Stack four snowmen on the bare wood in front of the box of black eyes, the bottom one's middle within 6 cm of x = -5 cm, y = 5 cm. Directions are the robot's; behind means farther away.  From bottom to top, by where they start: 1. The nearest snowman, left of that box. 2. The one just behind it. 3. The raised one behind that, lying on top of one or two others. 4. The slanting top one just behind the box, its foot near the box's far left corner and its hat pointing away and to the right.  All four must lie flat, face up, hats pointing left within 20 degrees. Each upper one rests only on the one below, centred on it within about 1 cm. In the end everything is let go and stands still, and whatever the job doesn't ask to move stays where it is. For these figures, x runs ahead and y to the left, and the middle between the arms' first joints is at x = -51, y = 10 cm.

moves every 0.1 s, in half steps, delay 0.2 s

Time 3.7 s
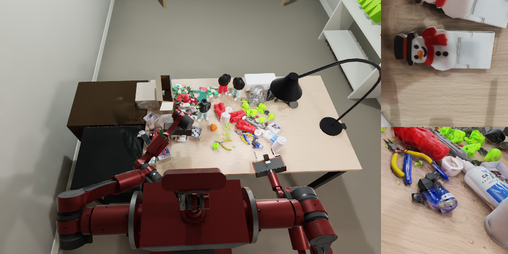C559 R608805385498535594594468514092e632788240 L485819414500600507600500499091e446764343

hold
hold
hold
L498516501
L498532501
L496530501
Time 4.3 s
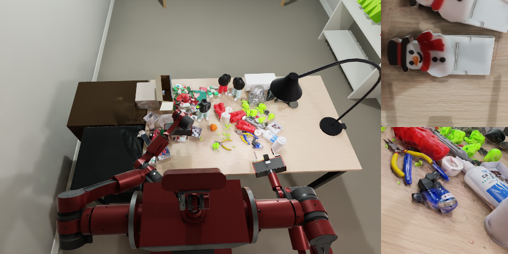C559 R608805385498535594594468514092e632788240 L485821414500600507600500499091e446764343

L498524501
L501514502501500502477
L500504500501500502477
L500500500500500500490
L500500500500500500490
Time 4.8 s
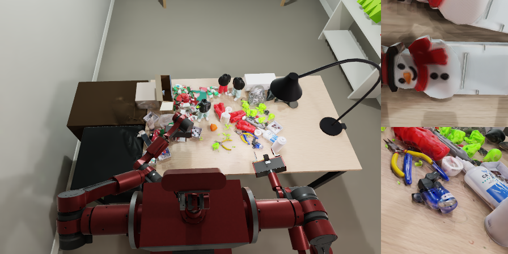C559 R608805385498535594594468514092e632788240 L485828414500600507600500499078e446765342

L500500500500500500490
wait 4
L510488483
L521476463
L538482435
L553486414
L557494407
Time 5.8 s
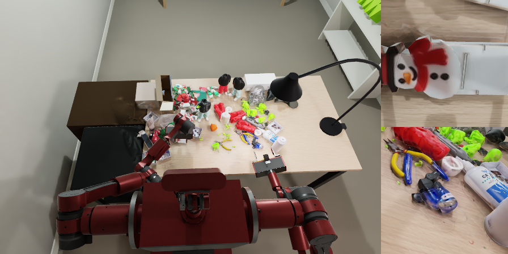C559 R608805385498535594594468514092e632788240 L487825409499600507600501499078e448768338

L557500407499502498490
L540510428
L523518450
L509518473
L499522488
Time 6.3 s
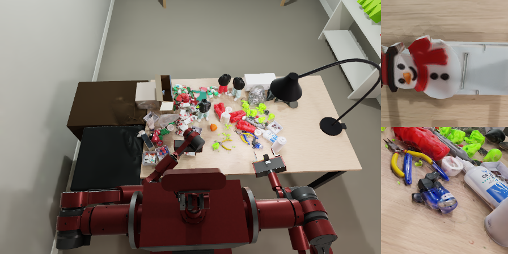C559 R608805385498535594594468514092e632788240 L500824387500600507600500498078e455776323

L496512495498500501514
L498502499498500501514
hold
hold
hold
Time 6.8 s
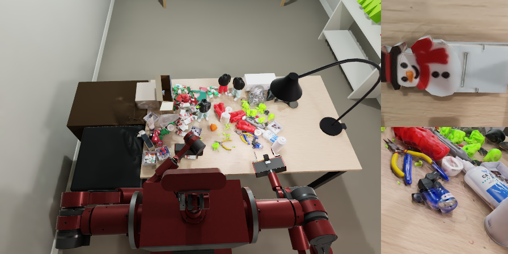C559 R608805385498535594594468514092e632788240 L501827385501600506600500498092e456777321

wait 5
L500480508502506499500
L501460516502512499500
L499462534502536501460
L499470548502558501460
L499478554504564501475
L498486551504568501487
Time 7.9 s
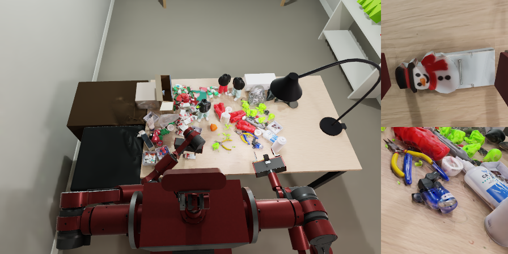C559 R608805385498535594594468514092e632788240 L501820389502600507597500477062e454774326

L497490549504570501500
L497490547504570501500
L497490547504568501500
L499490546504568499500
L497490549504570499500
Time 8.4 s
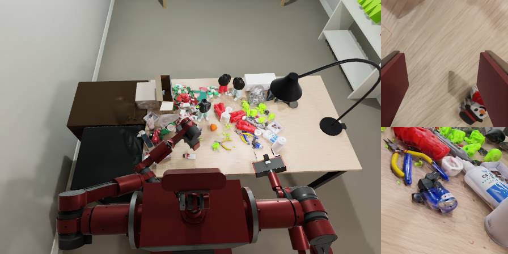C559 R608805385498535594594468514092e632788240 L501817402506599508561503421044e446767341

L497488549504568501500
L496488551504564501500
L497490555504562501500
L495498547502544499500
L493504540502526499500
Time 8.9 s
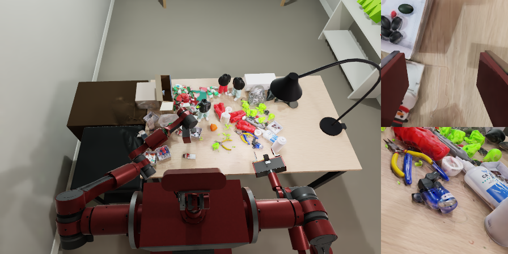C559 R608805385498535594594468514092e632788240 L500816415511599506498506400044e440756353

L493512525502512499500
L493518512
L497510505
hold
hold
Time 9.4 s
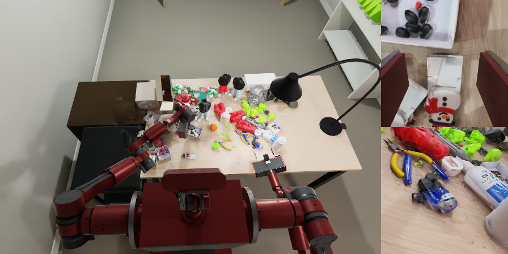C559 R608805385498535594594468514092e632788240 L497819422512599505481507402044e440748357

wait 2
L498520501
L498540501498502501500
L499538498
L502528499
L502514499500500500473
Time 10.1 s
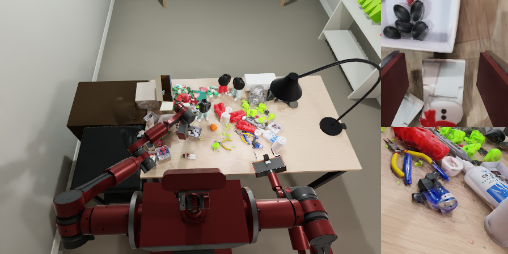C559 R608805385498535594594468514092e632788240 L497824422512599504480506402044e441748357

L502504499500500500473
L500502500500500500487
L500500500500500500488
L500500500500500500488
hold
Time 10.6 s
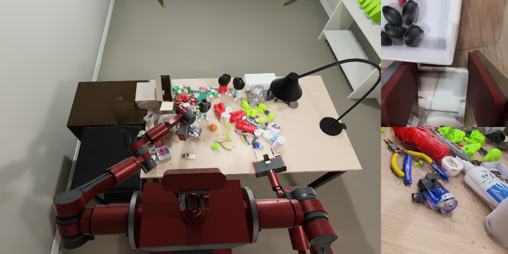C559 R608805385498535594594468514092e632788240 L498827422512599504480506402030e441748356

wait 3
L491498482
L484494465
L489480441
L498464420500498500490
L523472414499482504490
L546482414500468508490
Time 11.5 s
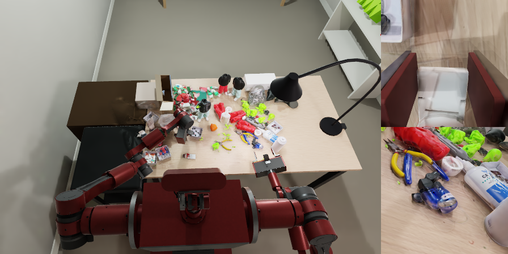C559 R608805385498535594594468514092e632788240 L496822413512599505480507402030e437759352

L544496427500474508490
L533506441500482506490
L521510459501490502490
L513510473
L505506488e513510482
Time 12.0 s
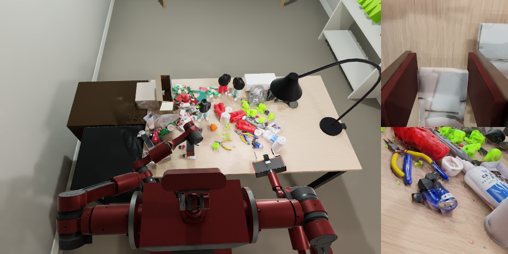C559 R608805385498535594594468514092e632788240 L505819394505600507501507400030e443768342

Le513504488
hold
hold
hold
L510504485498502501490
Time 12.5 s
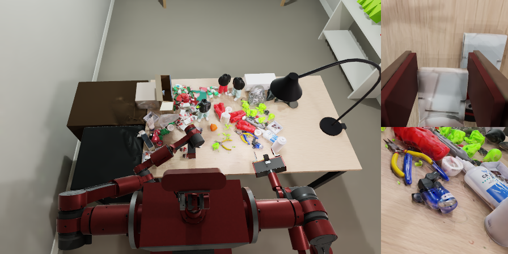C559 R608805385498535594594468514092e632788240 L506820392505600507502507400030e445770338

L522506467
L520510467501502502490
L513518473
L506518484e517514472
L500516492e517512472
L501510496498500501514
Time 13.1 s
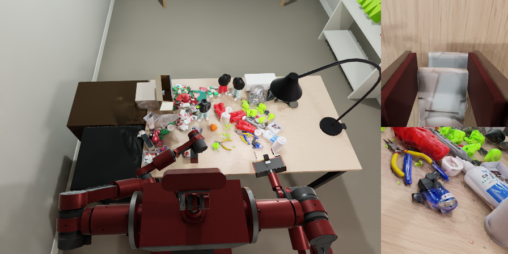C559 R608805385498535594594468514092e632788240 L510823385504600507500507400030e447772335

L502504499500500500511
hold
hold
hold
hold
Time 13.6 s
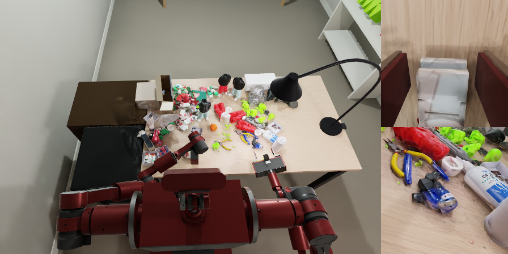C559 R608805385498535594594468514092e632788240 L510825385504600506500506400041e449773332

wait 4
L497476503500504500500
L496454507
L486446537502516501500
L476442561504530501500
L469456575505536503500
L465474583507540504500e475458553
L464478585507540504500e472458549
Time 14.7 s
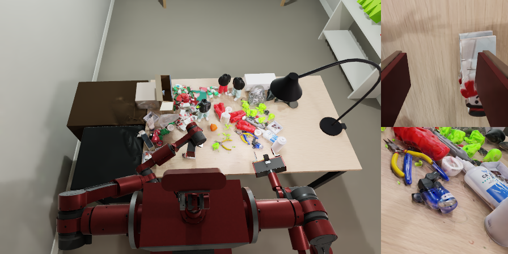C559 R608805385498535594594468514092e632788240 L507813394505600508482509402041e447767340

L465480583507542502500
L466480585507542502500
L464480585507540504500
L468494584507536502500
L469510582505530503500
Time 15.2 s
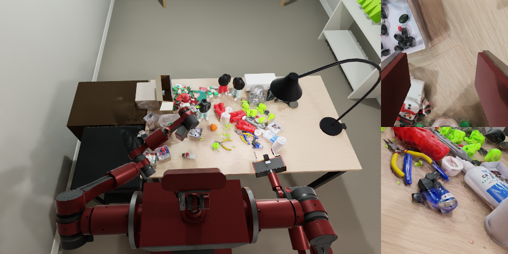C559 R608805385498535594594468514092e632788240 L498808416506599512443513419041e440755353

L480526555502520501500
L492532531502510499500
L498530515
L500524508
L501512504
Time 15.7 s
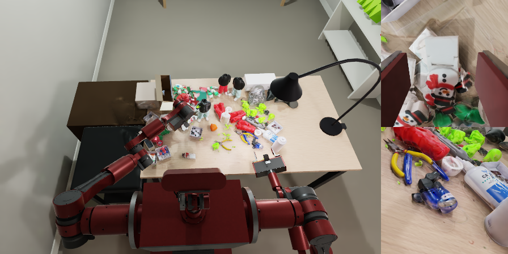C559 R608805385498535594594468514092e632788240 L491814431507599514428515432041e437745360

hold
hold
hold
L504514499497494497500
L508528500496488493500
L506528500498490494500
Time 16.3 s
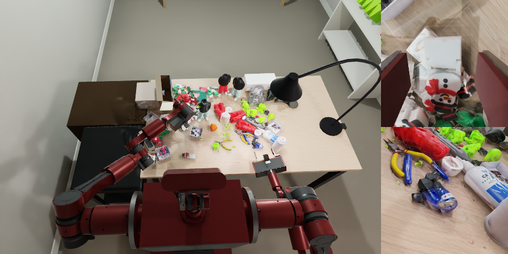C559 R608805385498535594594468514092e632788240 L492817432507599514428515432041e438745360

L504526501499494496500
L502524501
L502520501
L502510501500500500478
L501500502500500500478
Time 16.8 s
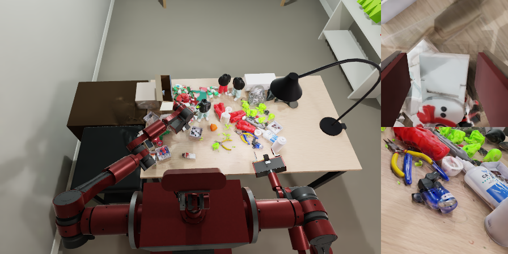C559 R608805385498535594594468514092e632788240 L493823432511599513433517427041e440744359

L500500500500500500489
L500500500500500500489
L500500500500500500489
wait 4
L506488490
L513478480
L517472458501486502490
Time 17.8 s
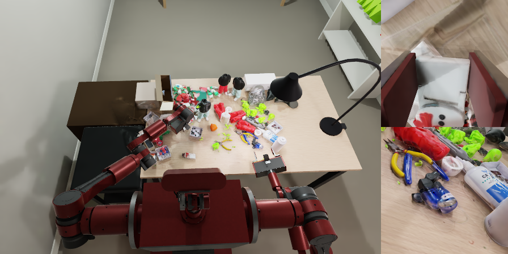C559 R608805385498535594594468514092e632788240 L494823432511599513433517427031e441745358

L518466441501474504490
L517482427502466506490
L516492418504456507490
L518498418504454507490
L519504420504452507490
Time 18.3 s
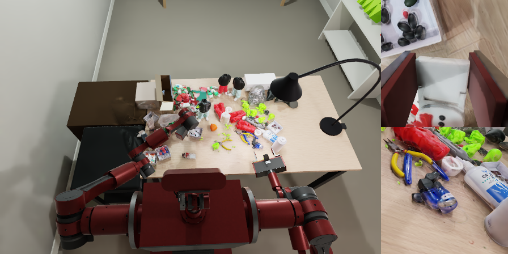C559 R608805385498535594594468514092e632788240 L498816418504599516452516414031e441756352

L516504418504454507490
L518504416504458505490
L516506431503470503490e547532437
L515506444501482504490e542526442
L513506459498492501490
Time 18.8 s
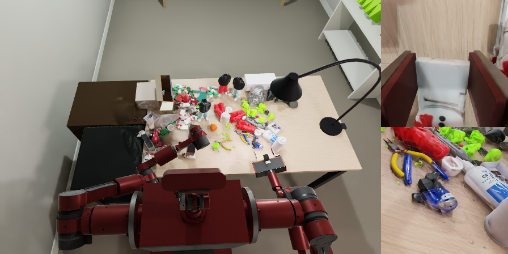C559 R608805385498535594594468514092e632788240 L502816397490598519491519402031e449767339

L509504473
L502502487
Le509504489
Le507502490
hold
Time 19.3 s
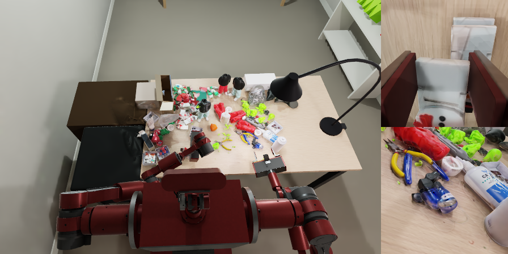C559 R608805385498535594594468514092e632788240 L505817389489598519496518402031e455771331

hold
hold
L514510484502498501490
L528518467
L520522476
L506522492e513510473
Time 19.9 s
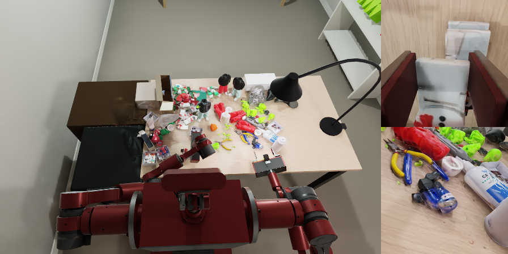C559 R608805385498535594594468514092e632788240 L507818387488597519497519402031e456772328

L501512498500500500514e512506478
L503504497500500500514
hold
hold
hold
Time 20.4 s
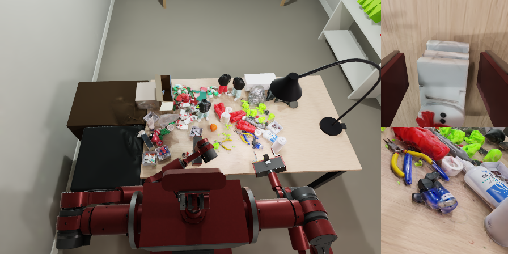C559 R608805385498535594594468514092e632788240 L509822384488597520497519402044e459773324

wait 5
L499472504501498498500
L499446511503496495500
L496450551506490486500
L491462586508484477500
L494472574505486482500e494484524
L496482553504492491500e501484516
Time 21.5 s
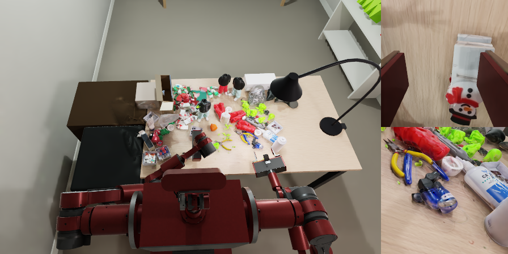C559 R608805385498535594594468514092e632788240 L508813392495597522504522403044e459771327

L499492525503496495500
L499496504
hold
hold
hold
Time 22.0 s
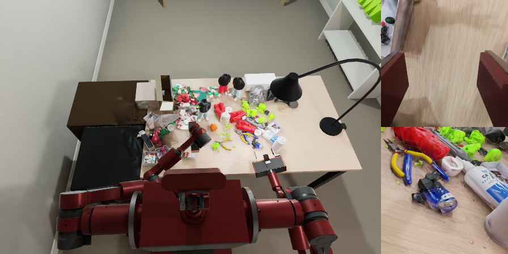C559 R608805385498535594594468514092e632788240 L507810401500597524511524404044e457768331

hold
L502502508501500498500e495500505
L510508528505498495500e482498518
L517516553509496489500e468494534
L519520574513494482500e453490547
L514520587512490478500e441484556
L505518596511486474500e435476564
L494512604511482472500e431470563
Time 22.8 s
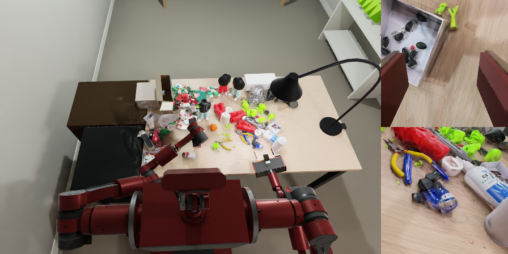C559 R608805385498535594594468514092e632788240 L512813414511594532519530406044e450767338

L480506604507478473500e432462561
L470496600504478472500e435460556
L465488589505480474500e442464546
L468486569505482482500e457470533
L479490541501488489500e476480519
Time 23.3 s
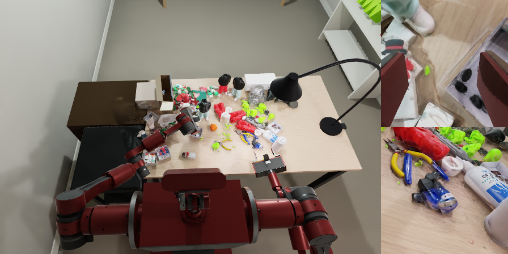C559 R608805385498535594594468514092e632788240 L509815440528586542544527414044e433759353

L490496517e491492507
L497500503
L500500500
hold
hold
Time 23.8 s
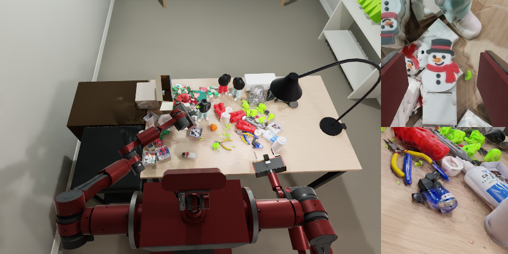C559 R608805385498535594594468514092e632788240 L505814447531584545552525418044e429755357

L509514508503498503500
L515528515504496505500
L515528515
L513526515501498504500e547488491
L508522514e543488492
L510516507
L505506505499500498473
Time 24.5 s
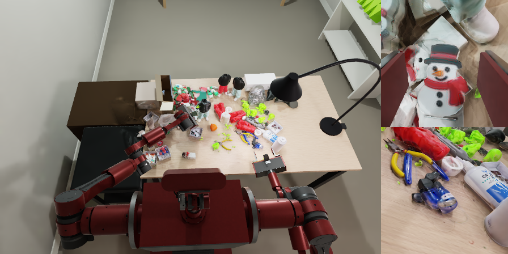C559 R608805385498535594594468514092e632788240 L507821451526584547553528420044e436752356

L502500501500500500473
L500500500500500500486
L502500499500500500486
L500500500500500500486
hold
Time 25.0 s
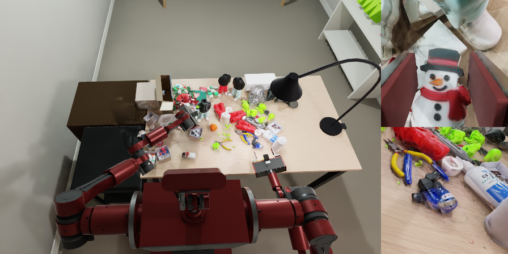C559 R608805385498535594594468514092e632788240 L508823452526584547553528420032e439751356

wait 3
L496484493
L492466486
L484448465498496499490
L474440445496490499490
L478462431478460496490
L484488423460432493490e556500478
L492494427462424498490e577484480
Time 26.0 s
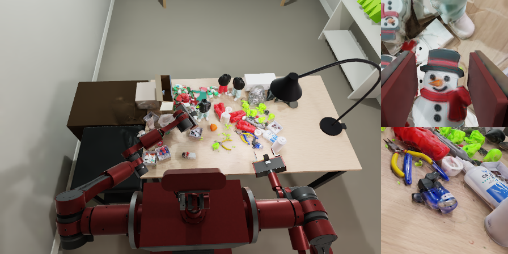C559 R608805385498535594594468514092e632788240 L504811443523586545561523424032e433757354

L495496431468420503490
L496496435481422507490
L495494439491422513490
L494496441498422513490
L496494443502422514490
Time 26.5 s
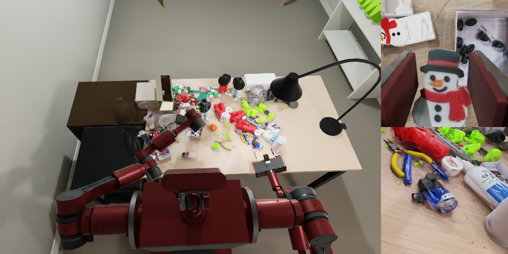C559 R608805385498535594594468514092e632788240 L501809424495596527598510485031e451753349

L498496442506420513490
L498496442510422512490
L501496439511424509490
L503498439512422507490
L505500438514424504490
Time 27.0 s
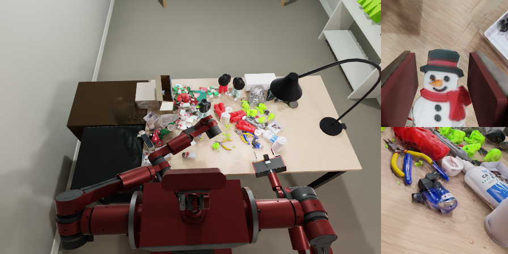C559 R608805385498535594594468514092e632788240 L499809408466593515578519560031e466744343

L507500436517426501490
L508504433516434499490
L509508431512442499490
L507508446508466498490e496544478
L506506463504486499490e492538486
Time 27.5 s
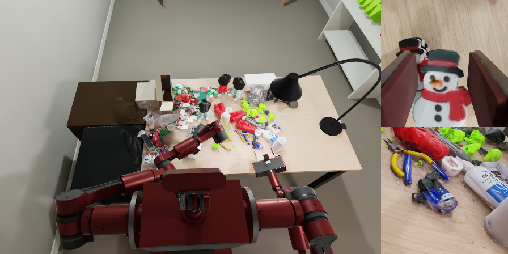C559 R608805385498535594594468514092e632788240 L500810391458591501519508598031e473742338

L503506480500494500490
L501502496
hold
hold
hold
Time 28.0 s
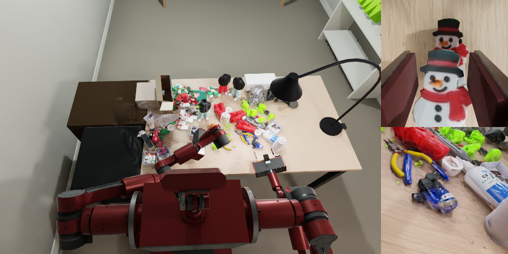C559 R608805385498535594594468514092e632788240 L502810384459591498507505600031e473748334

L478504502500498506490
L457508504501496512490
L458514506502494514490
L466518504502494514490
L480516504500498508490
L492518502
L498510501500500500514
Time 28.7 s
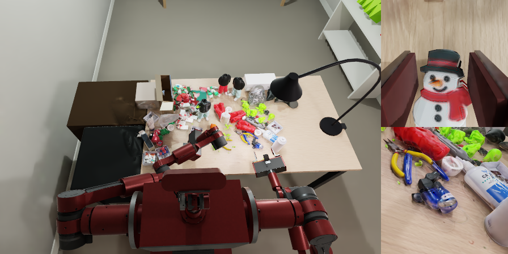C559 R608805385498535594594468514092e632788240 L493813385450587497503505600031e471749335

L500502500500500500512
hold
hold
hold
hold
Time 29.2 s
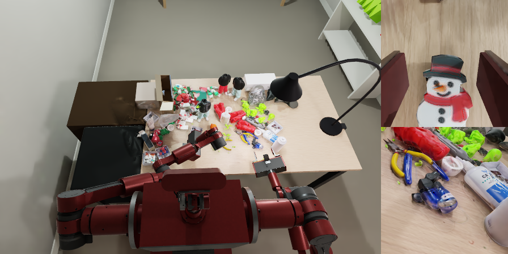C559 R608805385498535594594468514092e632788240 L493815385450586497503505600044e470750335

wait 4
L498476499501500496500
L498454499500500492500
L495446497499498473500
L493442498498498457500
L491456498499498467500
L493470498498498480500
L498482499499498490500
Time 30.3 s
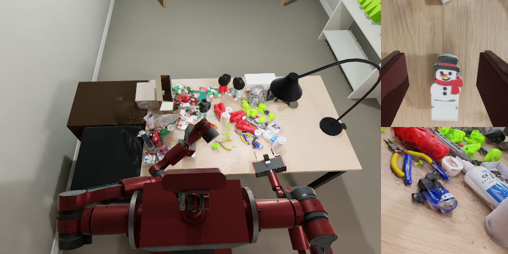C559 R608805385498535594594468514092e632788240 L492802385470595497503504600044e465758333

hold
hold
hold
hold
hold
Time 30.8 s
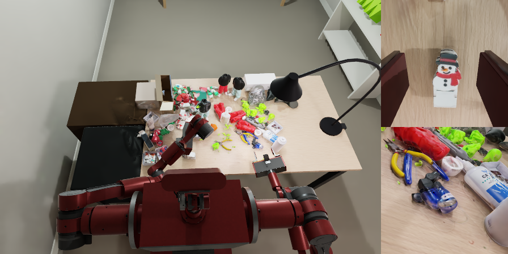C559 R608805385498535594594468514092e632788240 L491799385477597496503504600044e464760333

hold
hold
hold
hold
hold
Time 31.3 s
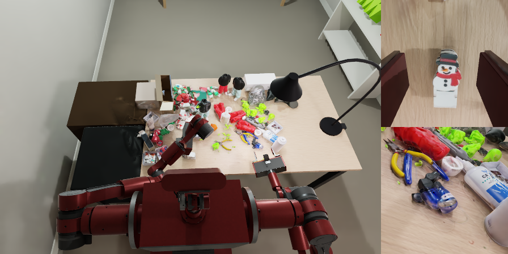C559 R608805385498535594594468514092e632788240 L491799385477597496503504600044e464760333

hold
hold
hold
hold
hold
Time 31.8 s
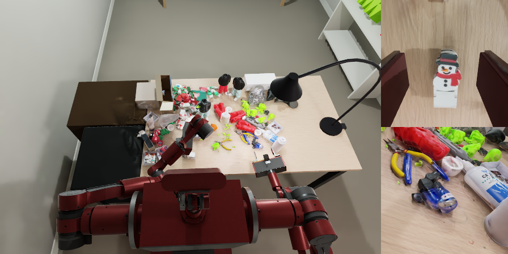C559 R608805385498535594594468514092e632788240 L491799385477597496503504600044e464760333

done
